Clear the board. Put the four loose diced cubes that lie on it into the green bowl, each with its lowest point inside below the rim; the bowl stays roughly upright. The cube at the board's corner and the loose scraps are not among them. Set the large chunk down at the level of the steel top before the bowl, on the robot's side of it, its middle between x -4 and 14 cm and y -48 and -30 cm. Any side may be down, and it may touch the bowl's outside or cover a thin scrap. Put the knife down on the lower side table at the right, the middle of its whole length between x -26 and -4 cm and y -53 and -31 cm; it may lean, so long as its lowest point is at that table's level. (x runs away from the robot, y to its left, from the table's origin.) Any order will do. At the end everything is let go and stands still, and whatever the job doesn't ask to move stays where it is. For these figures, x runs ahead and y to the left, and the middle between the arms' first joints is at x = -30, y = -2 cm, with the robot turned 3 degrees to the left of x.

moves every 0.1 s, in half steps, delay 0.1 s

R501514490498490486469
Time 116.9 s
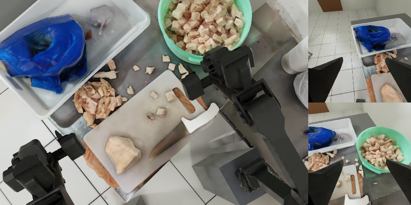C580 R533723318463566565588502548087 L430722265462565566587500550086

R504530479497480470470
R504548465494462452485
R507558457494452444506
R507566453491444441500
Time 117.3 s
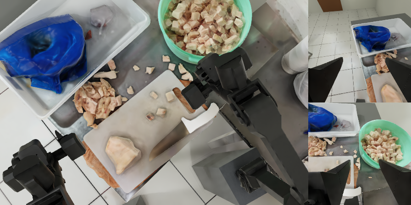C580 R534730313467576556576486564057 L430722265462565566587500550086

R507566453489440443500
R509566455488438447500
R509566453484434450500
R507566453483432454500
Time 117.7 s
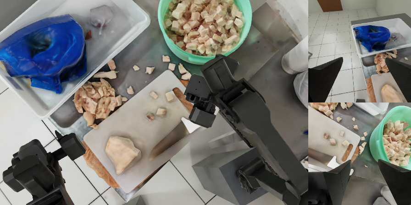C580 R535742303478591536533472590055 L430722265462565566587500550086

R508566451481432458500
R509568453478430462500
R507568453474428467500
R507580455475430473500
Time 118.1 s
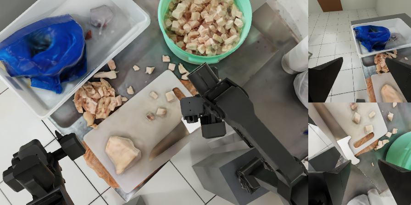C580 R537755293492599514480484597055 L430722265462565566587500550086

R507594455473432477500
R504586469480456486500
R502570486491478493500
R502538496498494498500
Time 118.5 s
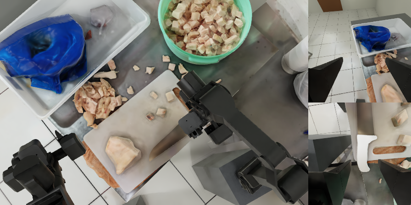C580 R539772286502600497444504583055 L430722265462565566587500550086

R500514498
hold
hold
hold
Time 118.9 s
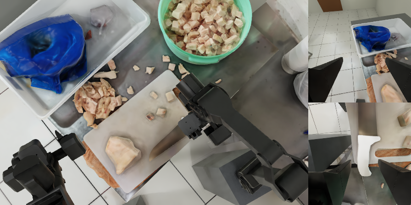C580 R539775285502600496443505582055 L430722265462565566587500550086

hold
R498520496
R495540493
R497546494
R500540498
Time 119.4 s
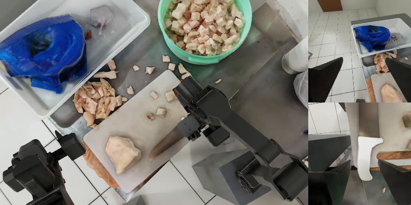C580 R538780284502600496443504582055 L430722265462565566587500550086

R500536500
R500534498
R498518500500498500463
R500506500500498500463
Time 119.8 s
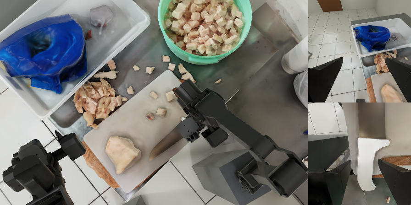C580 R538787284502600496443504582041 L430722265462565566587500550086

R498500500500498500477
R500500500500500500486
R500500500500500500486
R500500500500500500486
R500484500
R500468500
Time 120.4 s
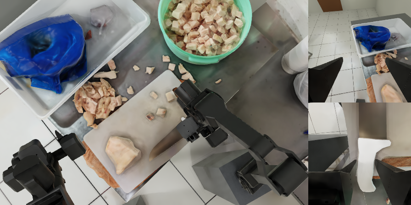C580 R538787284502600496442504582033 L430722265462565566587500550086

R498450500
R498442500
R498462502
R500488502
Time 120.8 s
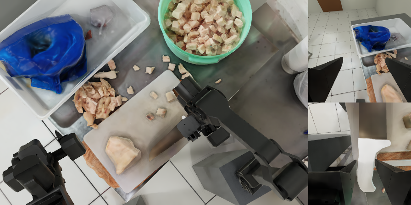C580 R538777284503600496442505582033 L430722265462565566587500550086

hold
hold
hold
R527500505
R554500512
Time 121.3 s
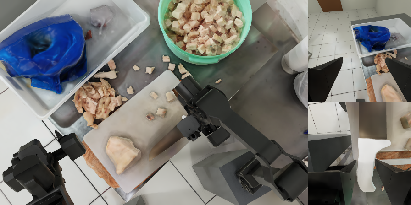C580 R539777284503600496443505582033 L430722265462565566587500550086

R587500520
R605500524500502500490
R616500525
R618498527
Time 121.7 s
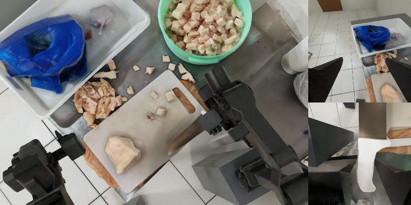C580 R556777289501600496443504582033 L430722265462565566587500550086

R618498527
R618500527500502500490
R616500527
R618502527
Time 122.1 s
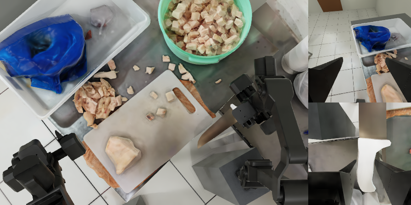C580 R579777293500600495444504583033 L430722265462565566587500550086

R614516527
R612534525500502500490
R577570517
R544598511
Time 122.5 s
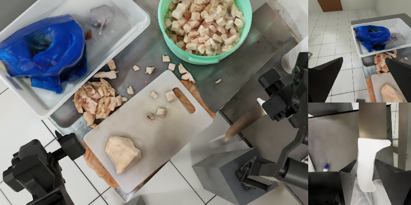C580 R601782298498600496445503583033 L430722265462565566587500550086

R515598504
R504582502
R500554500
R500534500
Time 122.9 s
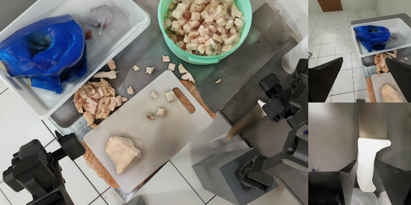C580 R604800299498600496445502584033 L430722265462565566587500550086

R500520502
R500520500
R500512500
hold
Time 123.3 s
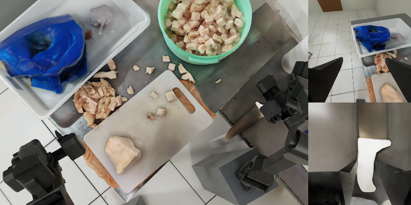C580 R604804299498600496445503584033 L430722265462565566587500550086

hold
hold
hold
R498500498500500500518 L480500486500492500500
R498500498500500500518 L461500472500486500500
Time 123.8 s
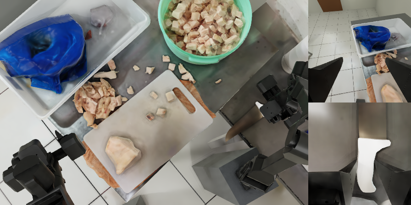C580 R604804299498600496445502584034 L430722265462565566586500550086

R500474498500500502514 L447500464500480500500
R500444500 L445498462500478500500
R496408500 L450498466500480500500
R492386499500502500500 L456498469500482500500
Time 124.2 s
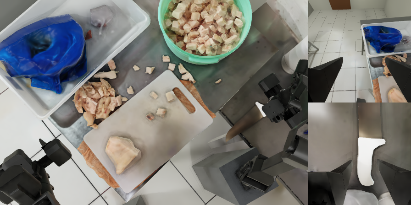C580 R604797299498600496445502584050 L420722258454565560579500561086

R467384492500510500500 L476498483502490500500
R442394483500516500500 L491498495
R411430476500524500536
R394458470502530500536
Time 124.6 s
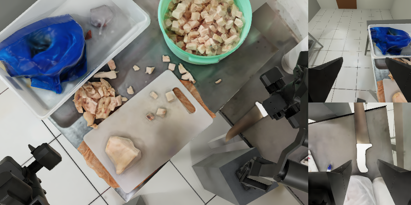C580 R596776297498600496451503587056 L415722255450565557575500566086

R381484467500532498523
R381494465500534500500
R381500465500534500500
R381500465500534500500
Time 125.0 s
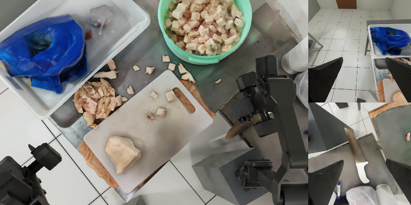C580 R573772291500600496472504596086 L415722255450565557575500566086

R379500466500534500500
R379500466500534500500
R379498466500534500500
R379498468502534500500
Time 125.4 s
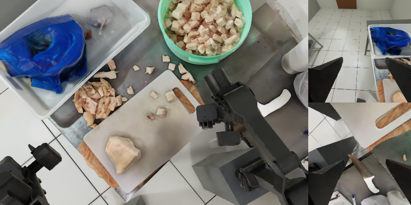C580 R547772284502600496498504600086 L415722255450565557575500566086

R379498466502534500500
R381498467500534500500
R381498467500532500500
R379500468500532500500
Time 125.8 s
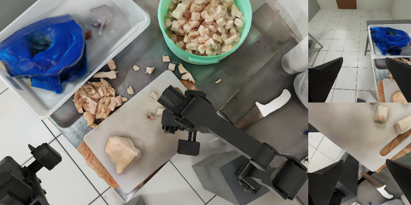C580 R526773278503600496518503598086 L415722255450565557575500566086

R379500466500534500500
R379498466500534500500
R381498465500534500500
R381500467502534500500
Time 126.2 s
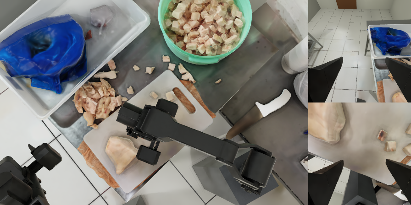C580 R502773272504600497540501592086 L415722255450565557575500566086

R381500467502532502500
R383500467500532500500
R408498474500526500500
R431498480500518500500
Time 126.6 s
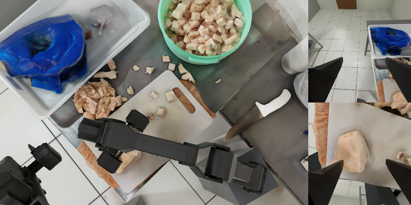C580 R479774266504600498559499581086 L415722255450565557575500566086

R469498490500508500500
R490498497
R500500502
hold
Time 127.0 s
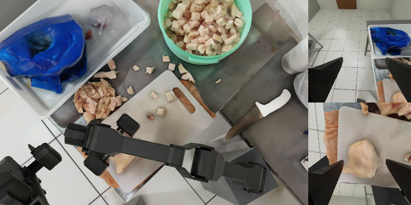C580 R473775264505600498564499577086 L415722255450565557575500566086

hold
hold
R492514499500502500500
R482530500500506500500
R486536500
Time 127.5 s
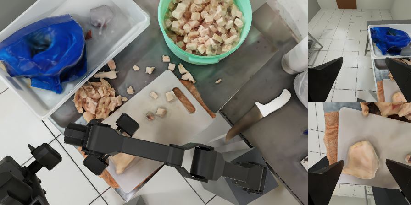C580 R472776264504600498564499577086 L415722255450565557575500566086

R494534501
R500530500
R502532500
R502530500
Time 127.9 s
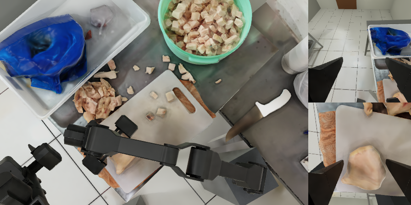C580 R471783264504600498566499575086 L415722255450565557575500566086

R500528500
R500516500500500500474
R502506500500500500474
R502502500500500500482
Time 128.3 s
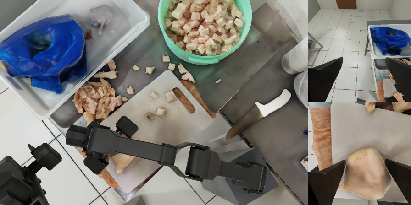C580 R470787264504600498566499575077 L415722255450565557575500566086

R502502500500500498485
R502504500500500498485
R500500500500500500485
R502482500
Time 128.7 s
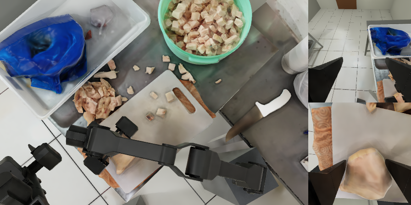C580 R470787264504600498566499575075 L415722255450565557575500566086

R502466500
R500450500
R498444500
R498464500
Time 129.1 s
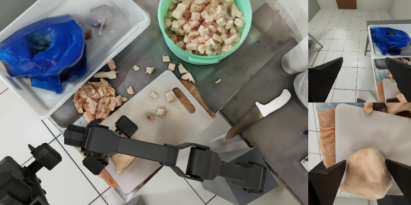C580 R471779264505600498566499575075 L415722255450565557575500566086

R498484500
R498498500
hold
hold
